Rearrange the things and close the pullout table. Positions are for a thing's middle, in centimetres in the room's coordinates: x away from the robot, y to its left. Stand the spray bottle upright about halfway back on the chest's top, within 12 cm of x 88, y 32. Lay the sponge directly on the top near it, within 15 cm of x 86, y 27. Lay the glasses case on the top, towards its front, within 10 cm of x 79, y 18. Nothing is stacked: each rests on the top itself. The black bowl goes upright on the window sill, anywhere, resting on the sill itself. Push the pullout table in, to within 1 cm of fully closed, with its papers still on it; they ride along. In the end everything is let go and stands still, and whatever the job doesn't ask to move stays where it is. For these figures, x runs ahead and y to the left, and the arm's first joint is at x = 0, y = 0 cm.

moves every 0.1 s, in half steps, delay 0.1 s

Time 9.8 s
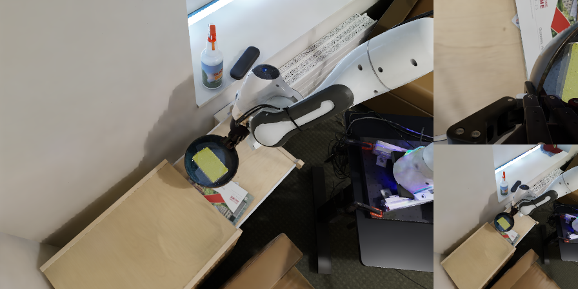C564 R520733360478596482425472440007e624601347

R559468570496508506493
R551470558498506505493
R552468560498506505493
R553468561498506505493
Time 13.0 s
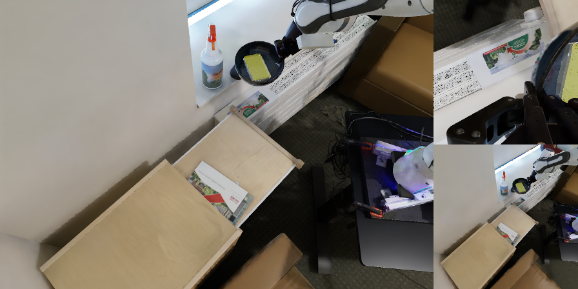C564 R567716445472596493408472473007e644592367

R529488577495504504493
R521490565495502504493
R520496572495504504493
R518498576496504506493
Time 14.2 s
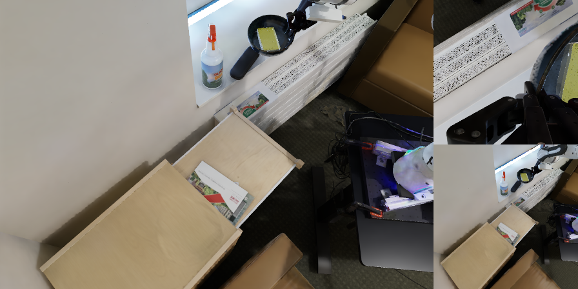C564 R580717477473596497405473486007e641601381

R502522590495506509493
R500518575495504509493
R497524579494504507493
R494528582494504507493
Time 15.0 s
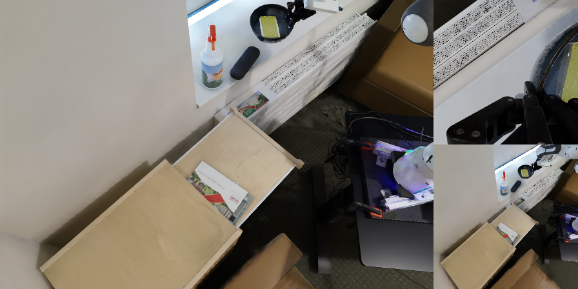C564 R585724499473596500404473493007e639617394

R487544577494510507493
R487552568495508509493
R488558554495506509493
R486560535493504510493
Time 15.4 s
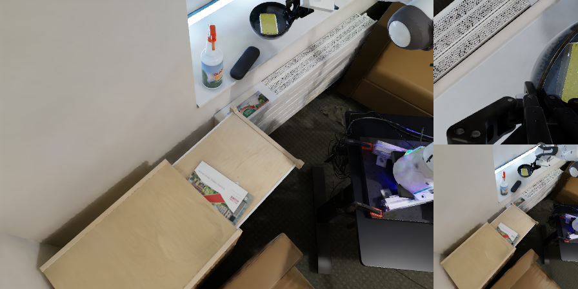C564 R585731509473596502404473497007e638626400

R483558521493502510493
R482546513494500511493
R482536508494500511493
R481520507494500511493
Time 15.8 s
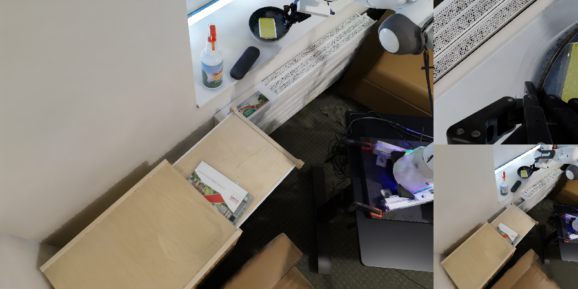C564 R585739510474597501403474497007e637633403

R483508506497502512493
R486504502496500511537
R487506501496502511537
R487506501496500511535
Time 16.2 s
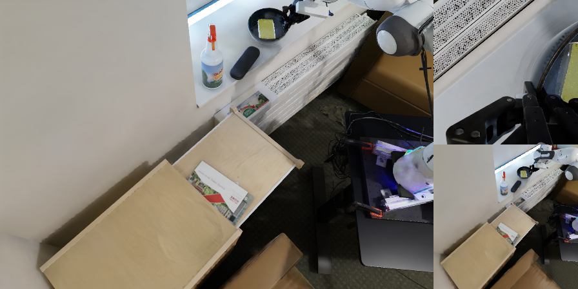C564 R584739512473596502404473497017e637635404

R492512497493500510526
R508494494494500507540
R519472493495498504540
R514438491503498497540
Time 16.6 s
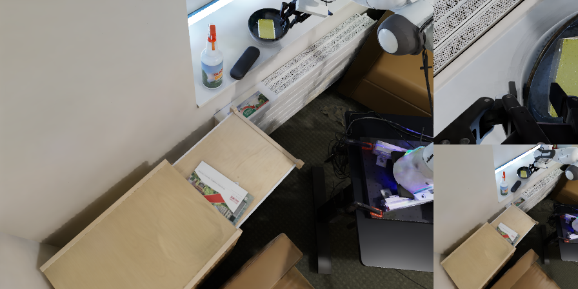C564 R584738513470595501405470500053e638634404

R502410481507498492536
R474418468518500483528
R458440451527502472519
R443468445532506465510
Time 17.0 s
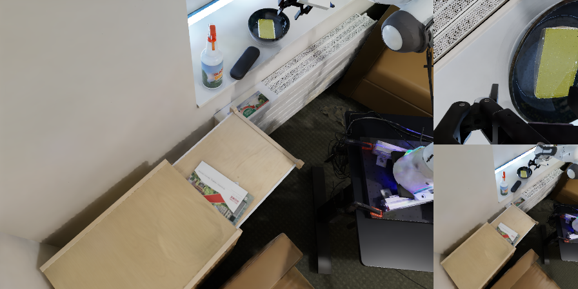C564 R580726513471596507404471497089e636630400

R441486444534506464500
R466496456528506469500
R483494468525506473500
R498490481522506476500
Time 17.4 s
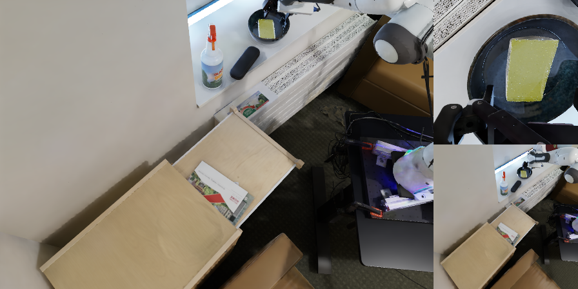C564 R567725506484597521401485496090e627626391

R502488490523506478500
R500488491522504481500
R500492491519504484500
R501496493517502485500
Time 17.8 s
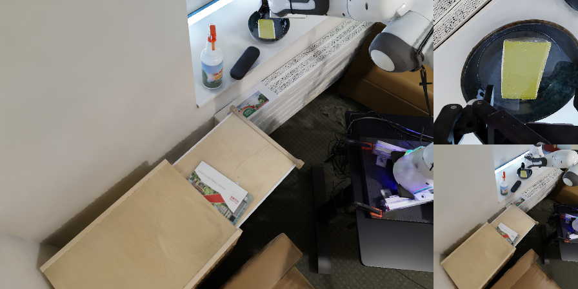C564 R564723504491596528400491497090e622626386

R503498497516502486500
R504498498516502486500
R502498499516502486500
R499496498516502486500
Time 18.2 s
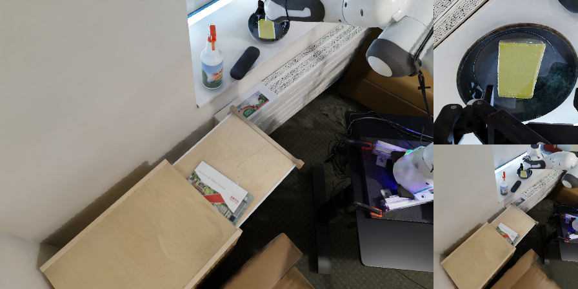C564 R562723503495595532400495498090e620626383

R503496501515502489500
R506496504513500490500
R511496506510500493500
R514496507510500493500
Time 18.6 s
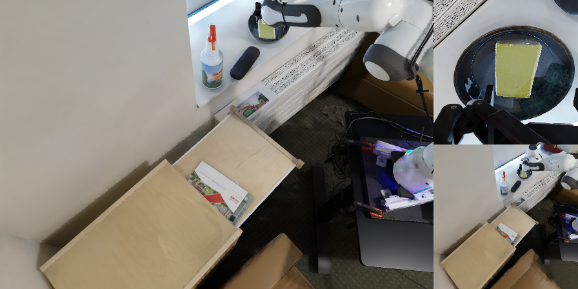C564 R560723502497594534400497498090e618627381

R514496507508500494500
R513498505508500494500
R510500502506500495500
R506500499505500496500
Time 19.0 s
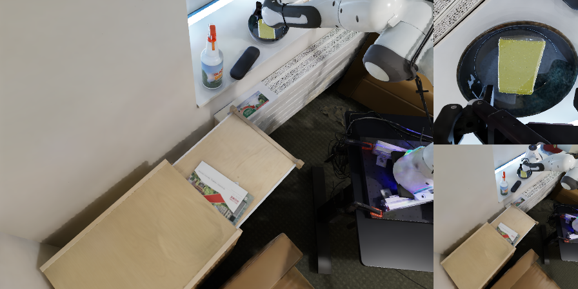C564 R561722503498593536400499498090e618627381

R504500498
hold
hold
hold
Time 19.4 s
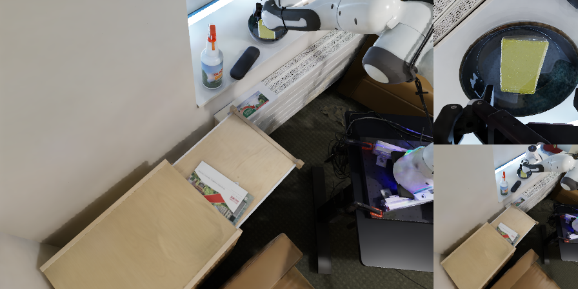C564 R562723503500593538400500498090e617627380

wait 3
R501522513
R503546525498504501500
R504570538
R500586548499506503500
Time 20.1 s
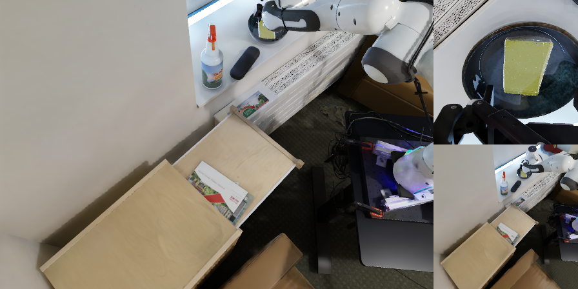C564 R564726504501593537400502500090e617630381

R491592553
R484588551
R479578545501500506500
R475568540499500507500
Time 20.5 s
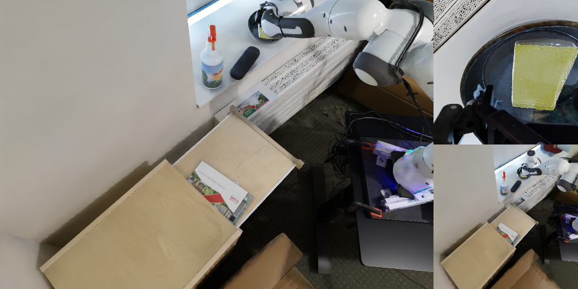C564 R566738510504592538400503502090e617639386

R473554532499500507500
R473546528497500508500
R476530520497498508500
R477520513497500508500
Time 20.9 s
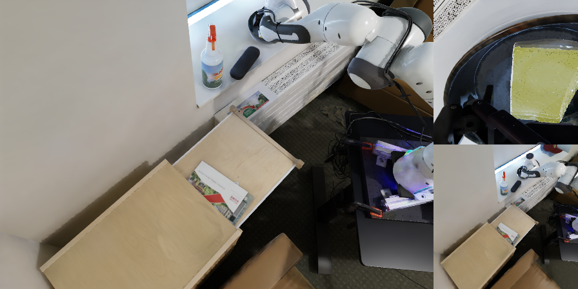C564 R566745513504592539400503502090e618646390

R480512509497500508460
R480510505495500509460
R482508504494500507460
R485510505494500507460
